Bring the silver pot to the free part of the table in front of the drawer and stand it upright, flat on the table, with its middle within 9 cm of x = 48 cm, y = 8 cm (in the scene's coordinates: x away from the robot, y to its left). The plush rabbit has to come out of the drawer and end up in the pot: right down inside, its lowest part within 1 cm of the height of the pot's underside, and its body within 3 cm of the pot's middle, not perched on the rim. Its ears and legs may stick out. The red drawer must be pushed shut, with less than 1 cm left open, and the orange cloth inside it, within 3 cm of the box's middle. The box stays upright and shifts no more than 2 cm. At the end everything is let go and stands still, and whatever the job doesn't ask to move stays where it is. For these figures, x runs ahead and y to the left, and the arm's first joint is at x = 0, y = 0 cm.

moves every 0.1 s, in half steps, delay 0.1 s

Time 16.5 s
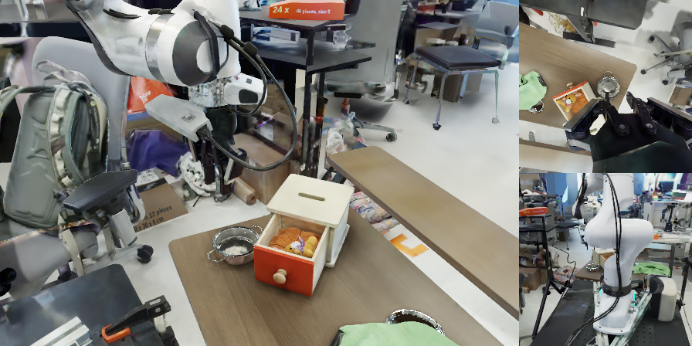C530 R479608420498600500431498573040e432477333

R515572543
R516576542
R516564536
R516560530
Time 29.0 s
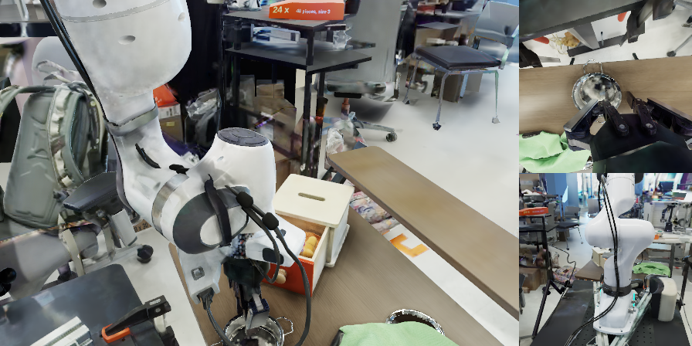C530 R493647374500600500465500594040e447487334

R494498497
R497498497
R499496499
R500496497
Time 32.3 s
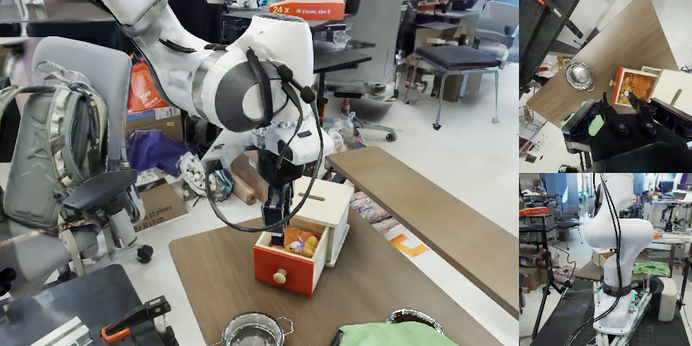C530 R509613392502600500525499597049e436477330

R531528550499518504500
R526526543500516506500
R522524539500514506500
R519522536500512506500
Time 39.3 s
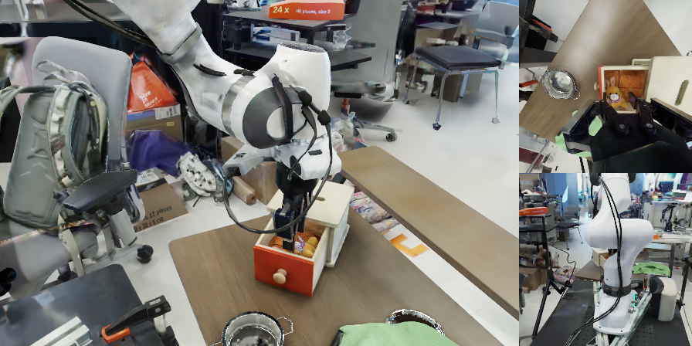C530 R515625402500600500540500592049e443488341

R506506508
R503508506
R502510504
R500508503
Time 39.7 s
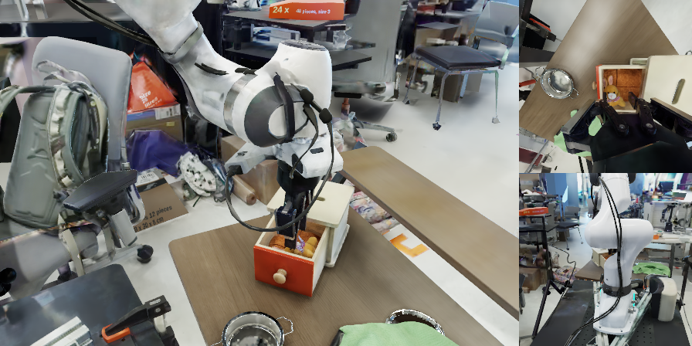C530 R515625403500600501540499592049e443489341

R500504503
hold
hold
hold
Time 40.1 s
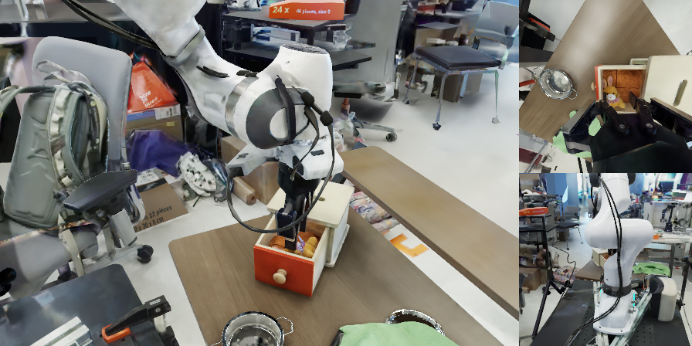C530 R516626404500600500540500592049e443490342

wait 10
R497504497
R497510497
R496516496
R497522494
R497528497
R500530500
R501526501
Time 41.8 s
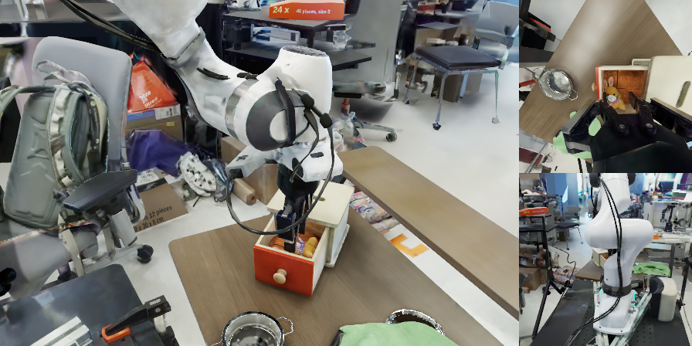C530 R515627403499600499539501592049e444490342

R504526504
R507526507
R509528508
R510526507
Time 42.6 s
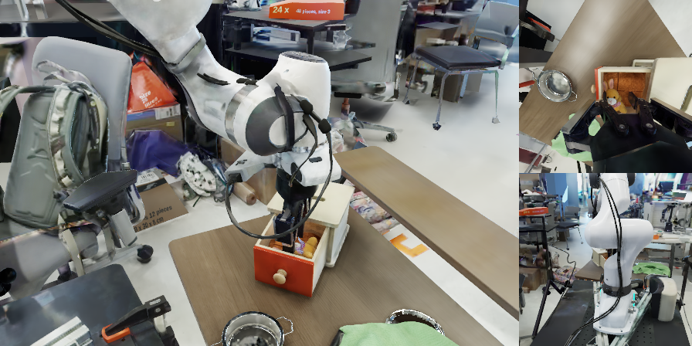C530 R515629404499600499539501592049e444492343

R507518504
R507512501
R506506503
R506500503
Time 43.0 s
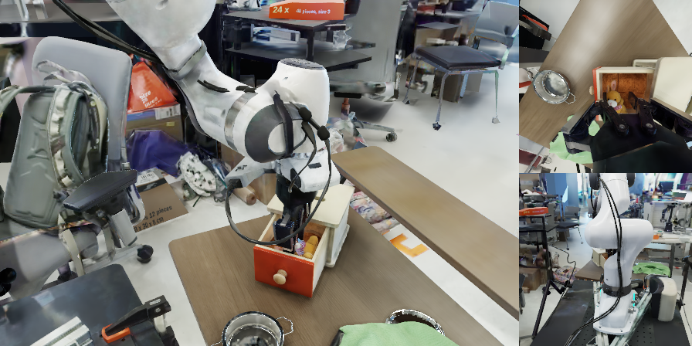C530 R515632404500600500539500592049e445493344

R506494503
R504494501
R504494501
R503496500
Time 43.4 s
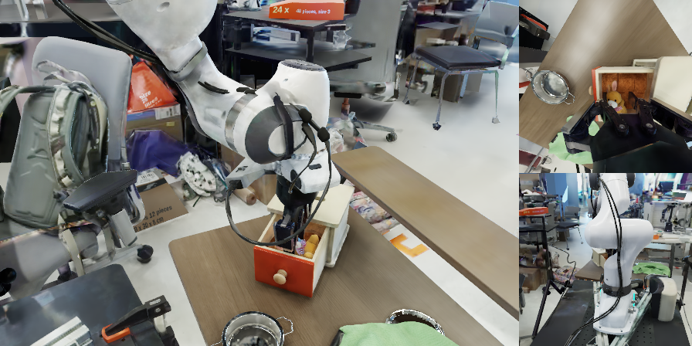C530 R515632404500600500540500592049e445493344

R503496500
hold
hold
hold
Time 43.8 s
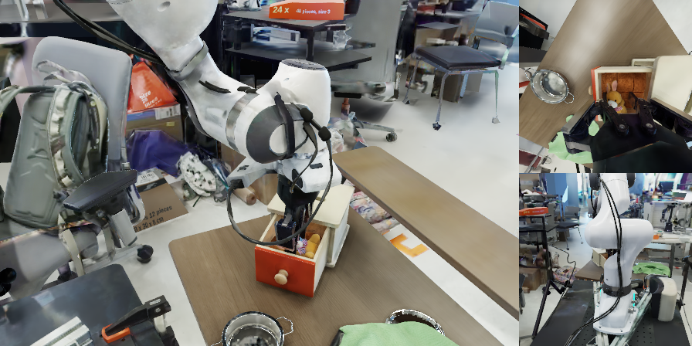C530 R516632404500600500540500592049e445493344

hold
hold
hold
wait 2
R499498499499502501460
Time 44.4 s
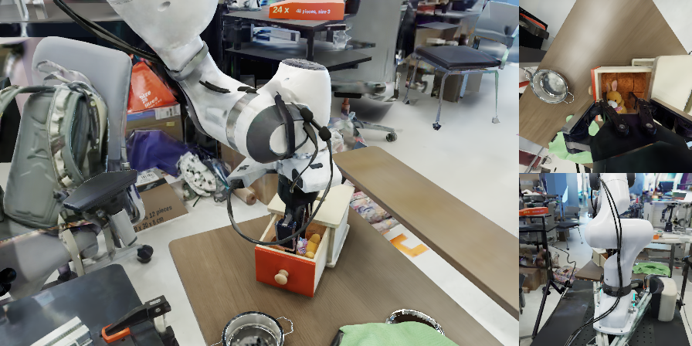C530 R516632404500600500540500592049e445493344

R499498499499502501460
R499498499499502501460
R499498499499502501464
R497500497499502501473
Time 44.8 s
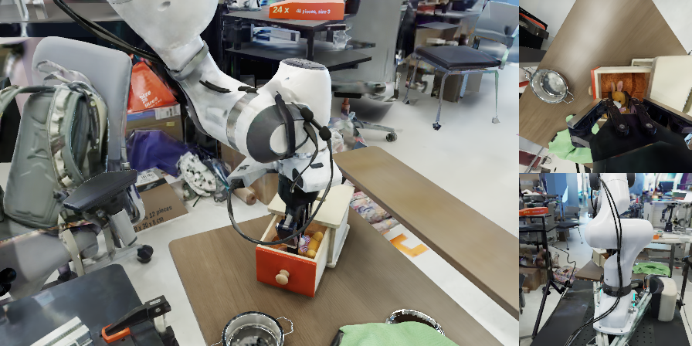C530 R516632404500600500540500592026e445493344

R497500497499502501475
R497500497499500501475
R497500497499500501475
hold
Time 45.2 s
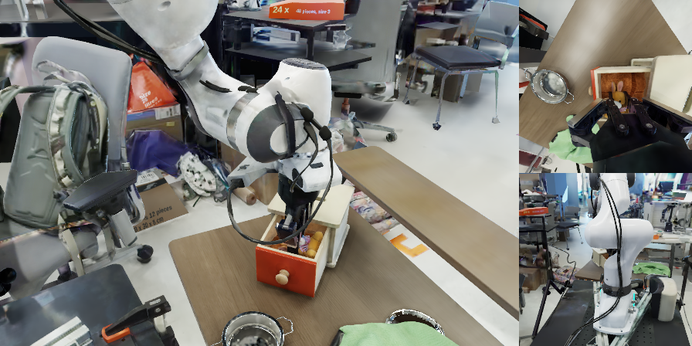C530 R516632404500600500540500591025e445493344

hold
hold
hold
R496480502
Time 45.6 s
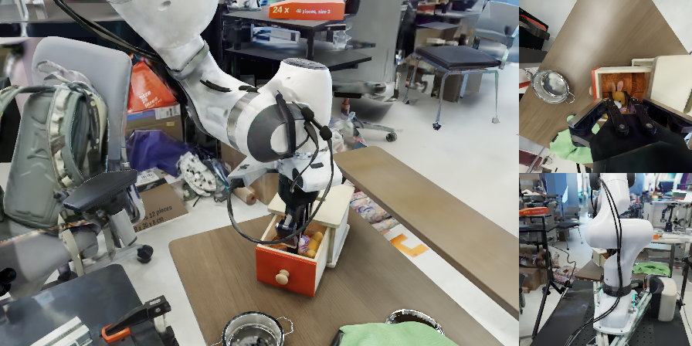C530 R516632404500600500540500591025e445493344

R494460503
R493422499
R490388493
R491404492
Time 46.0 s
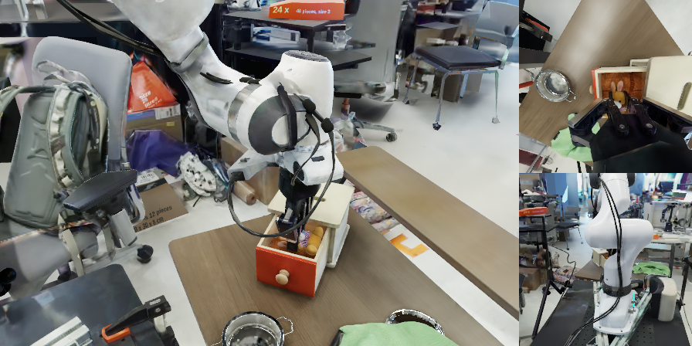C530 R516627405499600500541500591025e444491343

R488434489
R487470485
R485496484
R487504485
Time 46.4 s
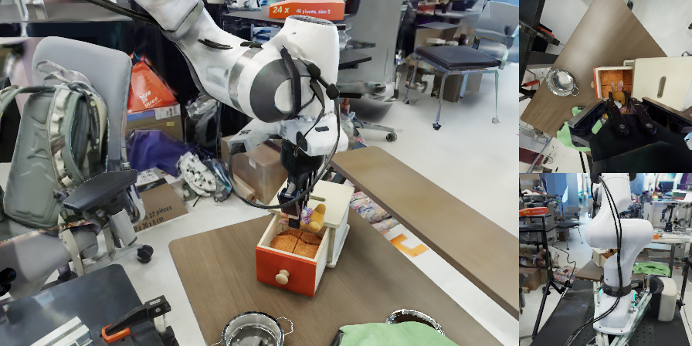C530 R516616405498600501541499591025e441486339

R490502488
R494498492
R498494496
R501494499
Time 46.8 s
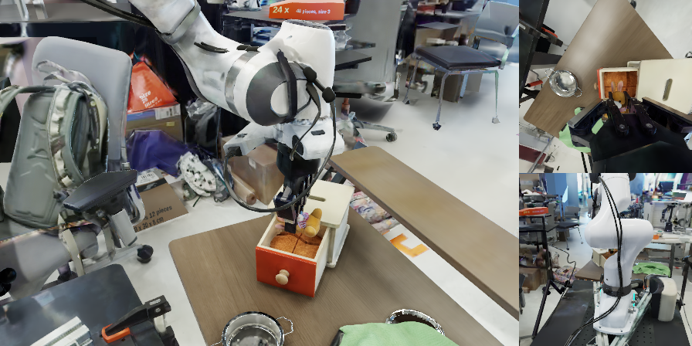C530 R514618404498600499541501591025e441486339

R503496500
R503498500
hold
hold
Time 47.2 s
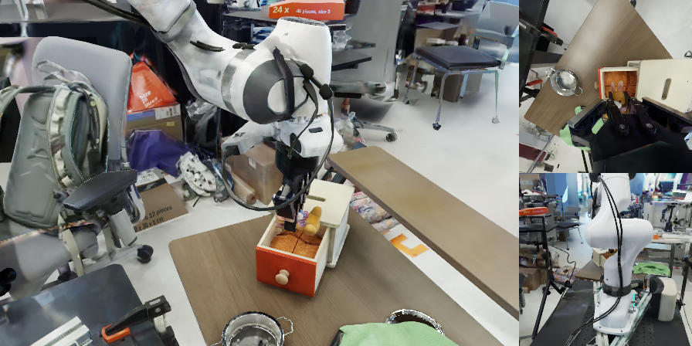C530 R514617403500600500540501592025e440485339

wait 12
R488502475502490507490
R474502449501480514490
R466502436501476517490
R455496421504472522490
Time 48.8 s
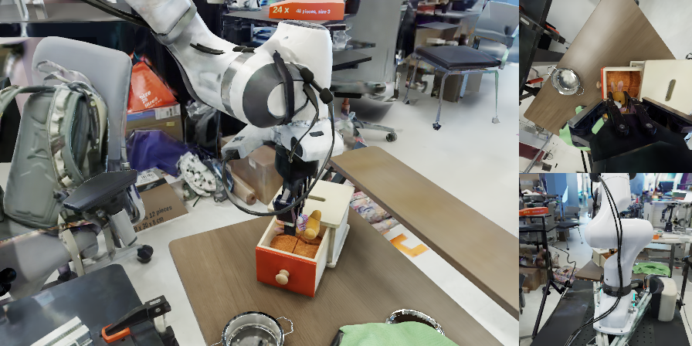C530 R514618400498600499537502593025e440484338

R445488415504468528490
R443484423505470527490
R440482423507470528490
R436482422507468528490
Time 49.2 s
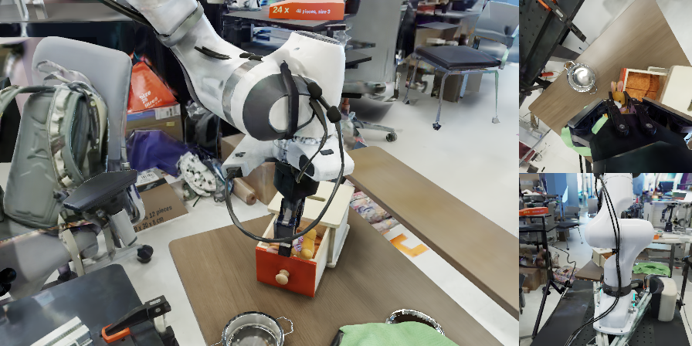C530 R509619388490599497524506597025e441482333

R439484431507470528490
R437486426507470528490
R437490424507470528490
R440490429508472527490
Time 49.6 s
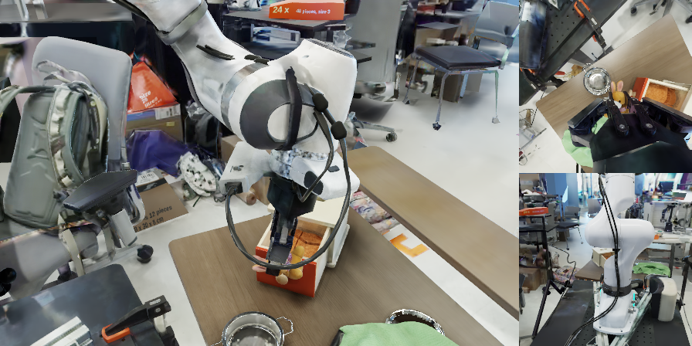C530 R503619377479598494510508599025e441479328

R442502433508468529490
R443514437510464531490
R453538454510460534490
R465558470510460536490
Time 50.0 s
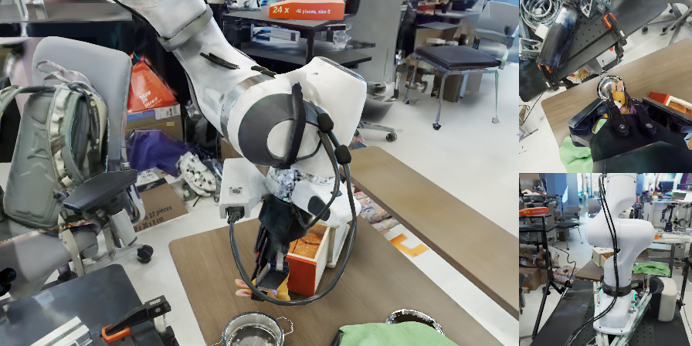C530 R497621365469595490493508599025e442478325

R477576490509462535490
R490584505509466532490
R502568513507474525490
R506558514505484518490
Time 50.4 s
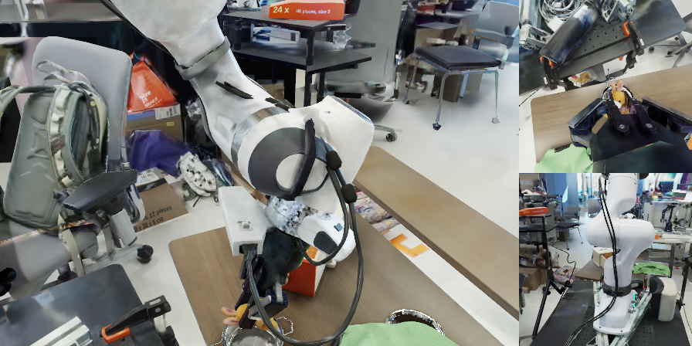C530 R492631361459590486476504597025e448484327

R509546514505490513490
R508534512506494511490
R506530511506494508490
R506526511506496508490
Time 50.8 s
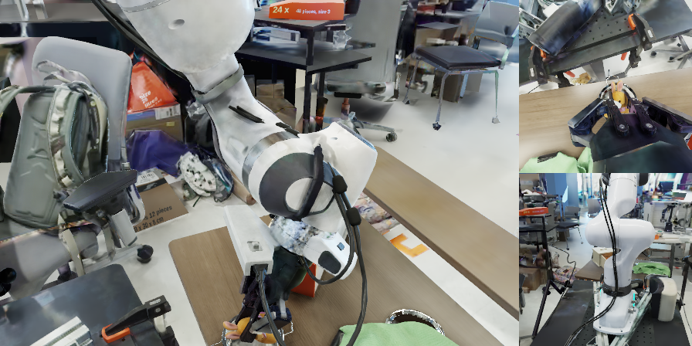C530 R492638362456588484472504596025e453490330

R506524511507496507490
R506524511506496505490
R508524512507498504490
R509520511507498504490
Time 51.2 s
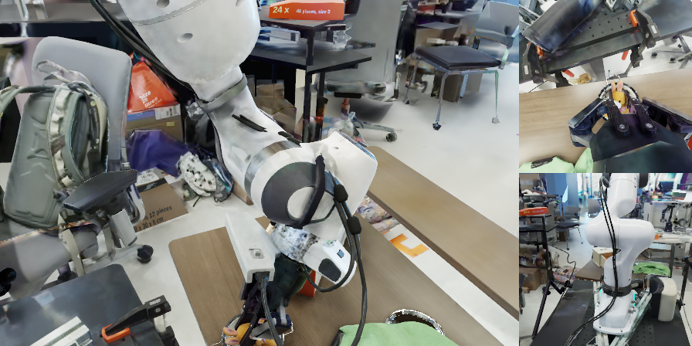C530 R492641361455588483471504596025e455492331

R509520511507498504490
R509522511507498504490
R509518514507498504490
R509514514507498504490
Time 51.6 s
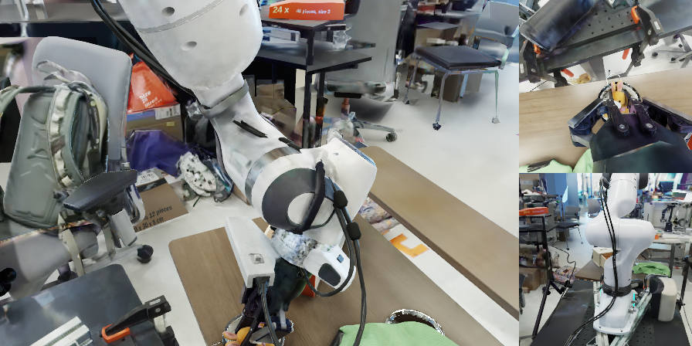C530 R492643361455588483471504596025e456493332

R509510514509498502525
R508508512509498502525
R508508512509498502525
R506508511507498504518
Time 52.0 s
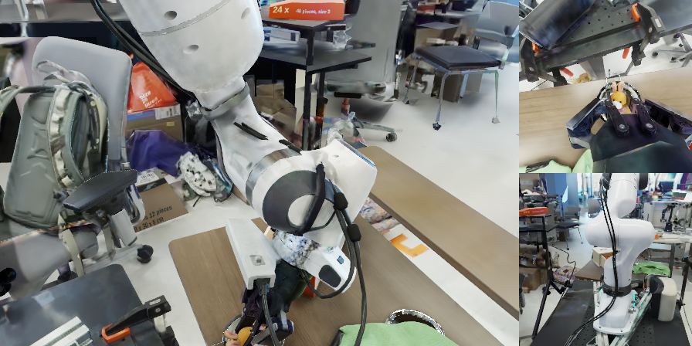C530 R492644362455588483471504596036e456494332

R506506511507498504509
R505504510506500503500
R502502507
R499500504
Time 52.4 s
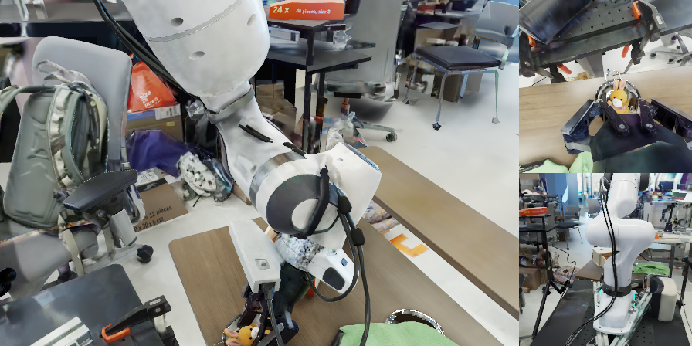C530 R493645362454588485470501595050e457495332

R497498503
R496498502
R497498500
hold
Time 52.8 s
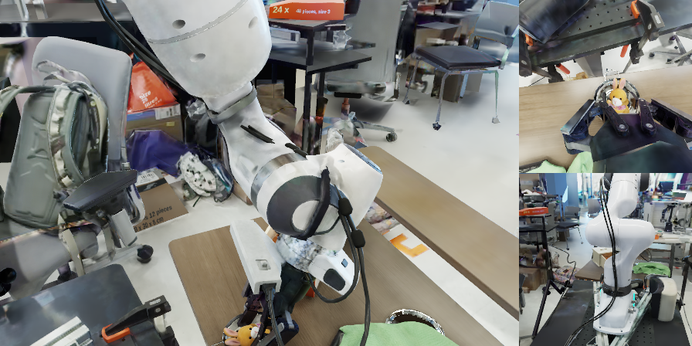C530 R493645363454588486470500596050e457495332

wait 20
R503470500
R507440501
R510426504504490496495
R513422504509480490495
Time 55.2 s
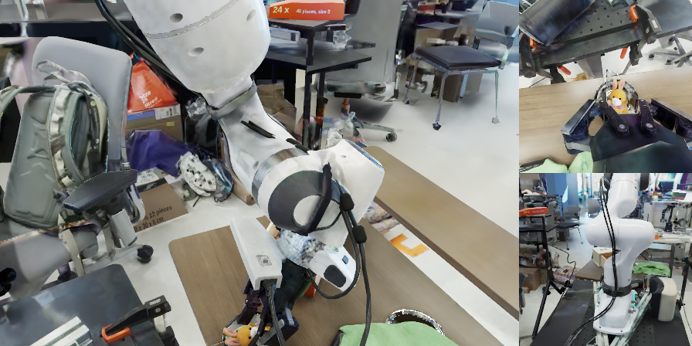C530 R493642363453587486470500595049e456494331

R510438501515468484491
R505452494517460478494
R507470498519456474489
R510480504520454472494
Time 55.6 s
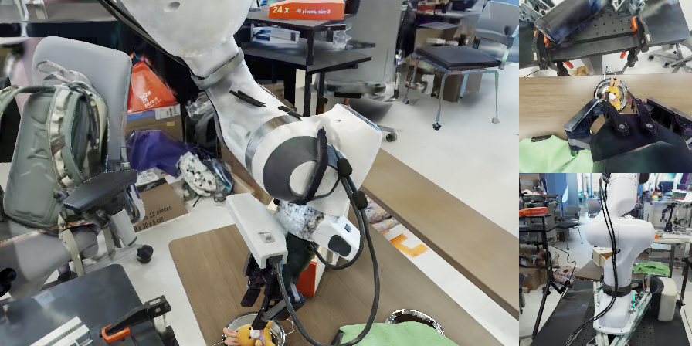C530 R495633365461591487459496591038e451487329

R513486515523452472489
R519488523523452472494
R524492530523452472487
R527494533523452472493
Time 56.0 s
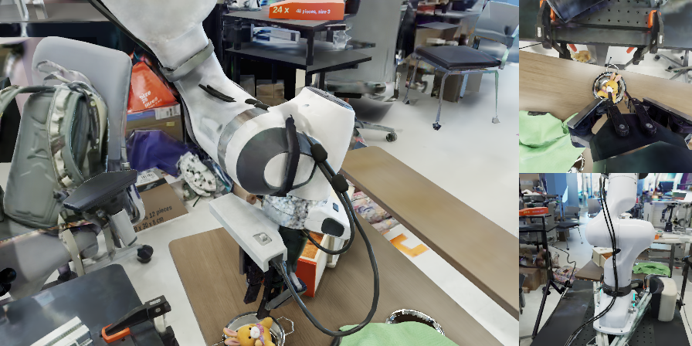C530 R497631368474596490440493580027e447482327

R526496534523452472488
R526498534521452474494
R524498536521452474489
R526498534521452474493
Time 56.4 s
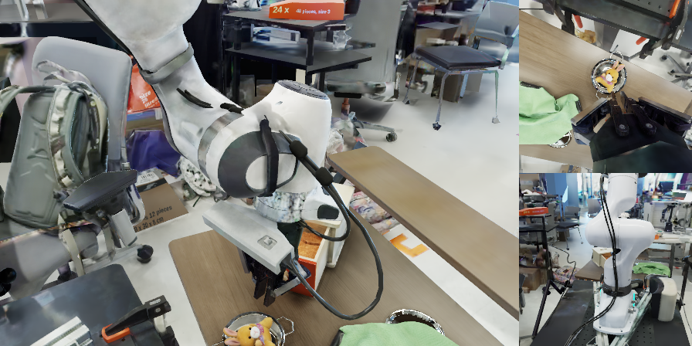C530 R501631373488599496424493565013e445481326

R524502533524452473489
R523504532524452473494
R520516526519464479500
R517526523512476487500
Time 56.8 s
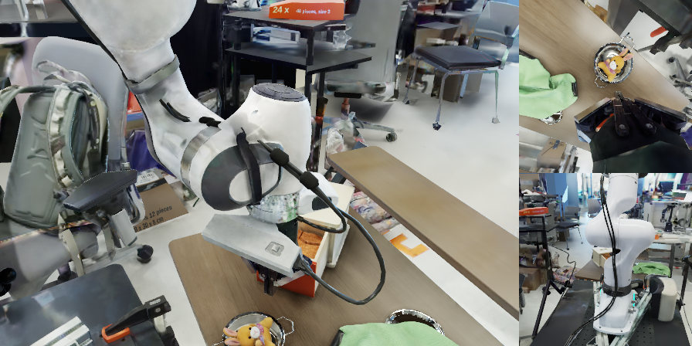C530 R503632378499600505412497547001e445481326

R514532523508484491500
R514536526505488494500
R515534528505490494499
R518530527504492496499
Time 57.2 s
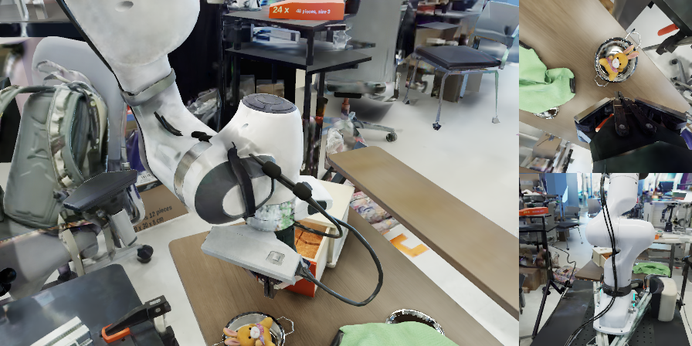C530 R503635379502600507409499542001e447482326

R521528530504492496499
R520526532504492496499
R520526532505492494499
R518524530505492494499
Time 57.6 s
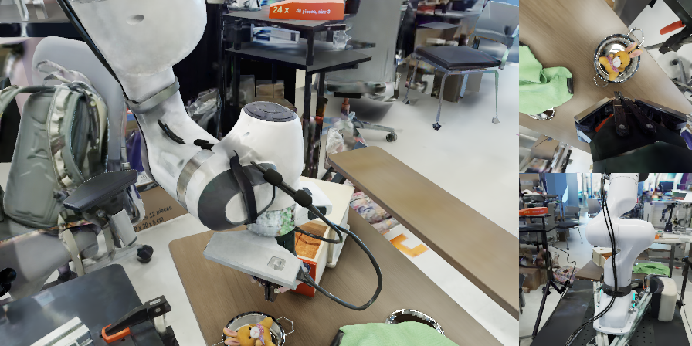C530 R504638380502600507409499542001e449484328

R518518527504492496499
R518514525504494496499
R518510522504494496499
R517508520504494496499
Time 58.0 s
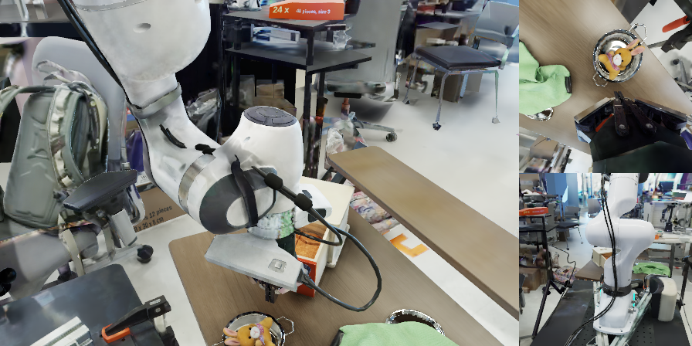C530 R504639381502600508409499541001e450486329

R515508519504494496499
R514508518504494496499
R508508512
R506506505
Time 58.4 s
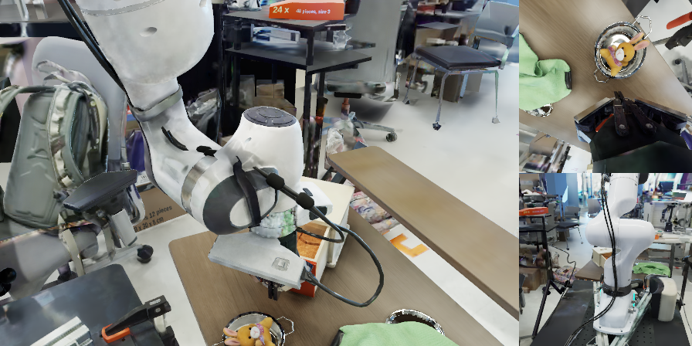C530 R505640383504600509408500539001e451487329

hold
hold
R501496496
R500496497
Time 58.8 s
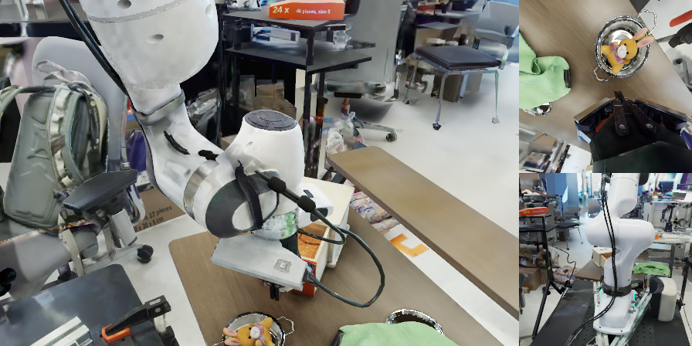C530 R506641384504599510408500538001e452488329

R499496499
R497496500
R497496500
R497496500
R499496499
R499496499
R499496499
R499496499
R497496497
R497496497
R497498497
R497498497
R497500497
R497500497
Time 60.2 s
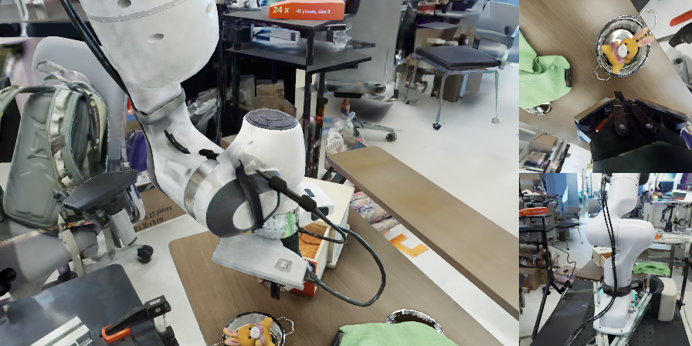C530 R506640384504599510408500538001e452488329

R502500510
R507500522
R513500539
R519500553
R529502569
R536506585
R542510590497506503499
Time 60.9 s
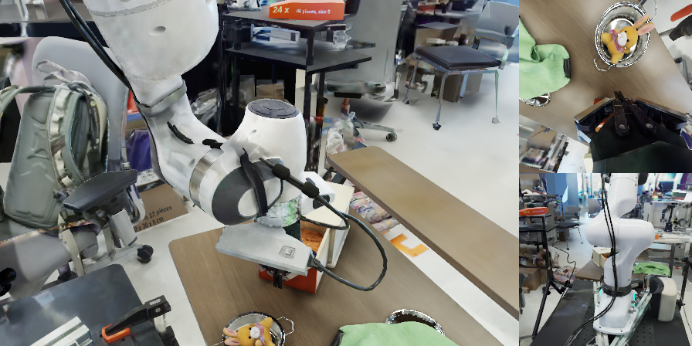C530 R508638390505599510407501536001e451488331

R539516587497506503499
R536520576497508503499
R529524554499508501499
R525526544499508501499
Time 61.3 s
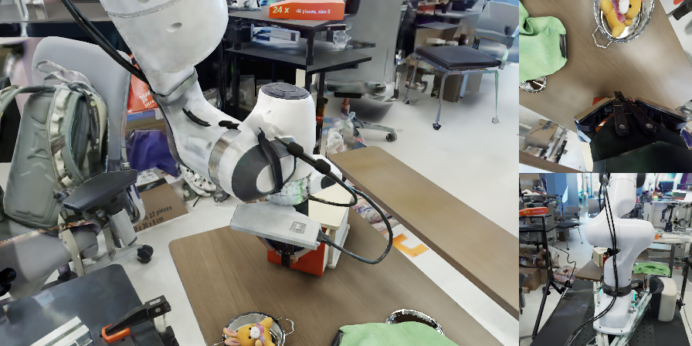C530 R512636400504599511407500536001e452491334

R523524537497508503499
R521522536497506503499
R521520536497506503499
R519520533499506501499
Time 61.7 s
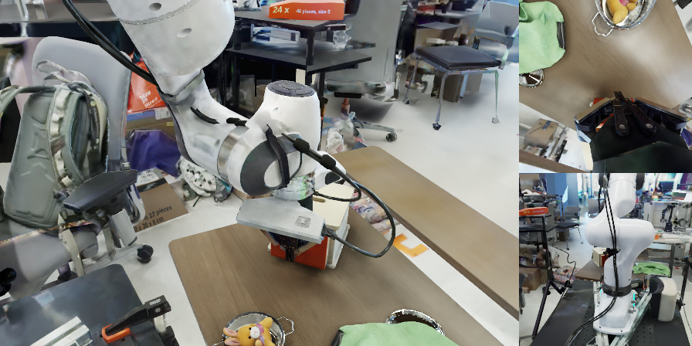C530 R514637404504599511407500536001e453494336

R517520532499508501499
R514520532497508503499
R514520529497508503499
R512520525497508503499
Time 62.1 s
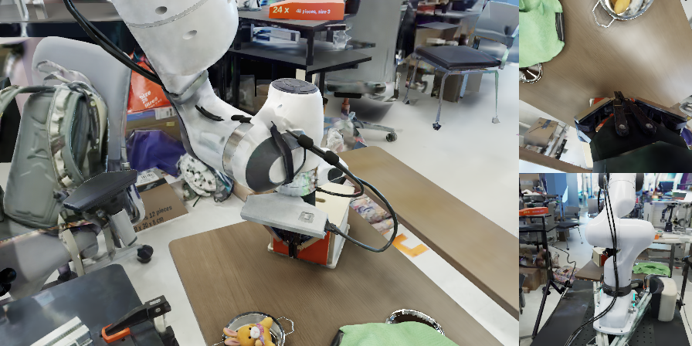C530 R515637407504599511407500536001e453495337

R511520521499508501499
R508520515497506503499
R506520514497506503499
R506520511497506503499
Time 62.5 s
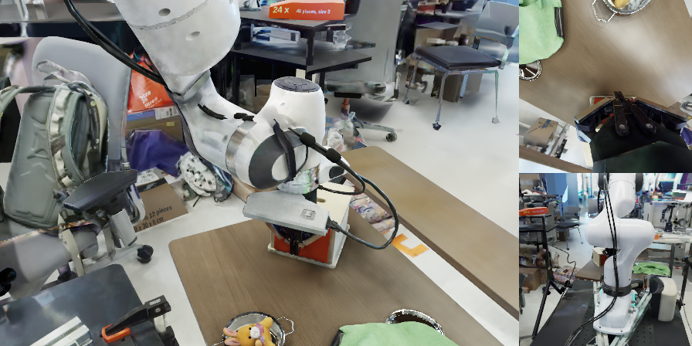C530 R516637408504599511407500536001e454496338

R506520511499506501499
R506518511499506501499
R503514508
R503508506
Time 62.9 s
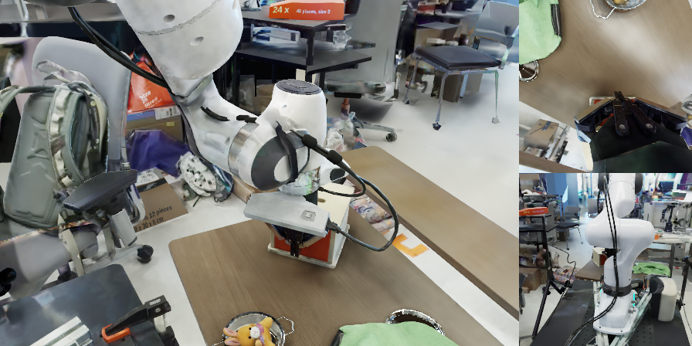C530 R517639409504599510407500537001e454498339

hold
hold
R500494500
R499494499
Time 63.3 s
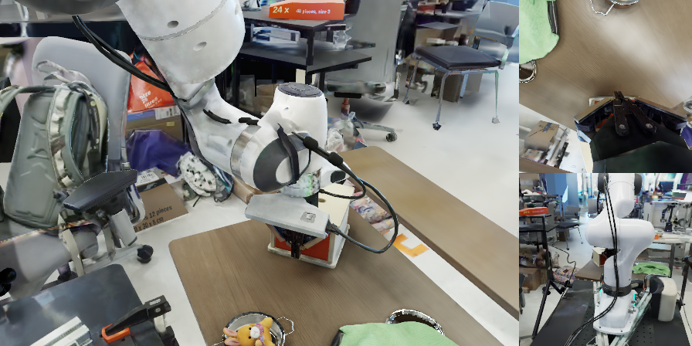C530 R517640410503599510408499539001e454499340

R499494499
R499494499
R499494499
R499494499
R499494499
R499494499
R499496499
R499496499
hold
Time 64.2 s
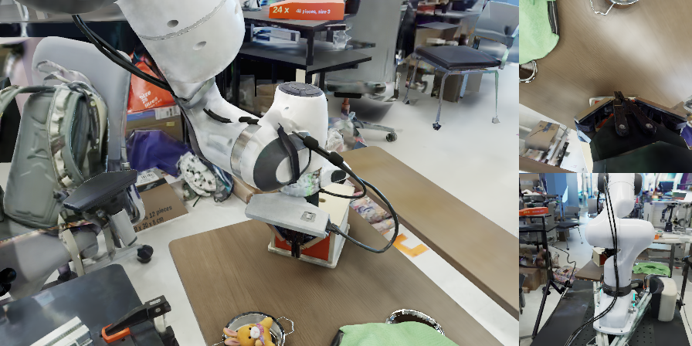C530 R517640410503599510408499539001e454499340

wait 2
R497500497
R497500497
R486492471
R475482445
R468452428500500500539
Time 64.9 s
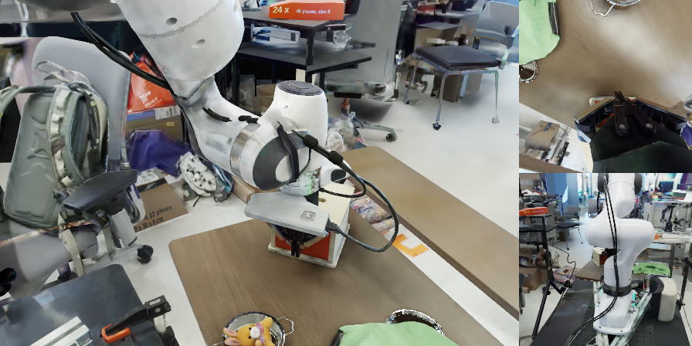C530 R517639409503599510408499539001e454497339

R468424419500498500539
R468392419501498499540
R467372421501498499540
R468402441500498500540
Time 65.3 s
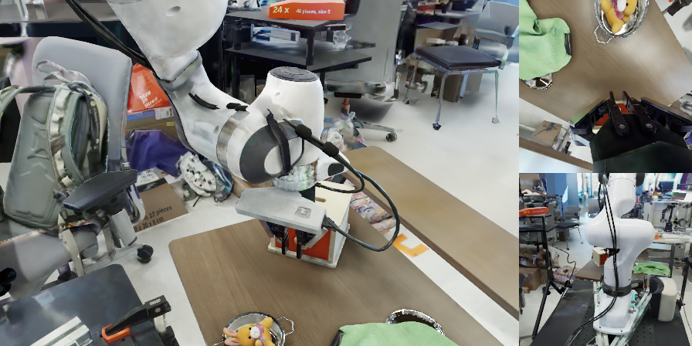C530 R514629400504599510408500539026e449488333

R470440459500498503540
R476476476500498503540
R484500488499498504537
R491510492499498504529
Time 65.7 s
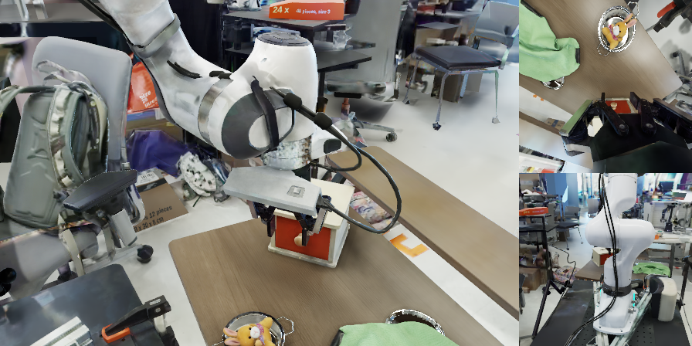C530 R511618394505599510408501540059e443479327

R497508497500498503520
R501506499500498503512
R503504500
R503504503
